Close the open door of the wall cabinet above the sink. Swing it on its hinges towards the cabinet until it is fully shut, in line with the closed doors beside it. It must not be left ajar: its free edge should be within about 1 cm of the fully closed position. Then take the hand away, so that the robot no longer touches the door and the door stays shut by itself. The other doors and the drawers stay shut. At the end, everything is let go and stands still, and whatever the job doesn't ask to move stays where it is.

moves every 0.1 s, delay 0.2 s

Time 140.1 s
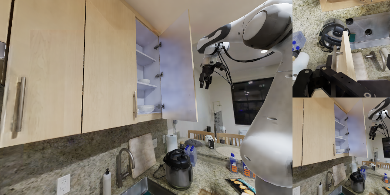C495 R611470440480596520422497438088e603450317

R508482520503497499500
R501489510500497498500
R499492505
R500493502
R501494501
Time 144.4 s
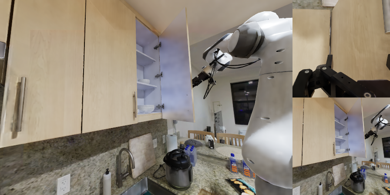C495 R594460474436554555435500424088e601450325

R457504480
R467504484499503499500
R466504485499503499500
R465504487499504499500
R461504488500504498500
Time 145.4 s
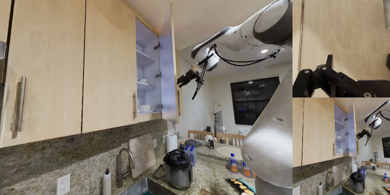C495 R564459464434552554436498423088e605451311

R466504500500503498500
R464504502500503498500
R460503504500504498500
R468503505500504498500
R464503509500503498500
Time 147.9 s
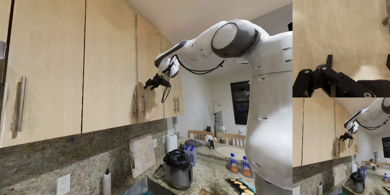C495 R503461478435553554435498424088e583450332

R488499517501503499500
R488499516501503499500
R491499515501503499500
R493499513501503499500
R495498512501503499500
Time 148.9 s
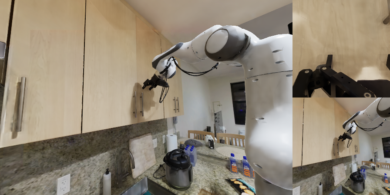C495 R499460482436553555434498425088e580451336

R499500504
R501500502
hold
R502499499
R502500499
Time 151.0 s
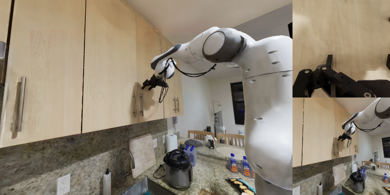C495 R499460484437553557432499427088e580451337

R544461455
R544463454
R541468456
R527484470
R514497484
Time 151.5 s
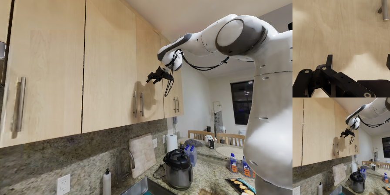C495 R511446474437552558432500426088e586449328

R505506495
R501509501
R500508503
R501505503
R501503502
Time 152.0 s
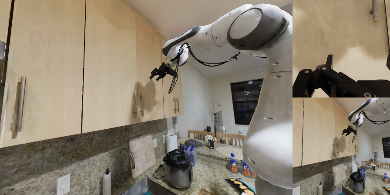C495 R516442467437553557433500426088e591449322

R500501502
hold
R498500501
R498499501
R499499501
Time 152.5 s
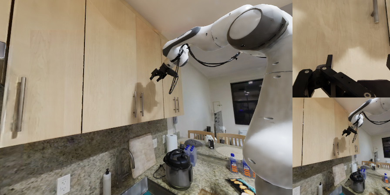C495 R517444468438553557432499427088e591449322

R499498501
R499498501
R500498501
R500498501
R500498501
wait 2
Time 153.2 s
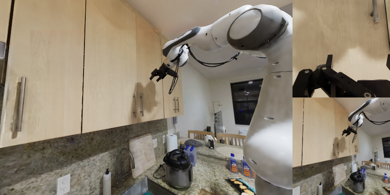C495 R516444468437553557432499426088e591449322

hold
hold
hold
hold
hold
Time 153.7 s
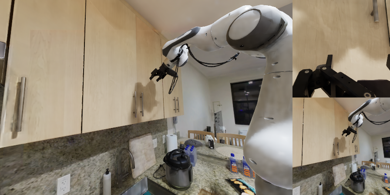C495 R516443468437553557432499426088e591449323

hold
hold
hold
hold
hold
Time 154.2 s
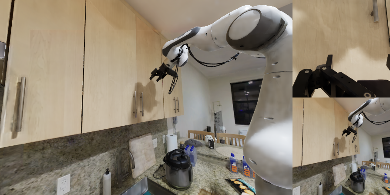C495 R516443468437553557432499426088e591449323

hold
hold
hold
hold
hold
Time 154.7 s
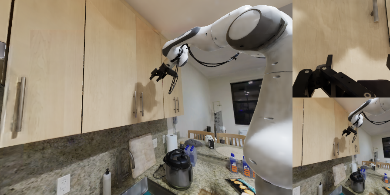C495 R516443468437553557432499426088e591449323

done
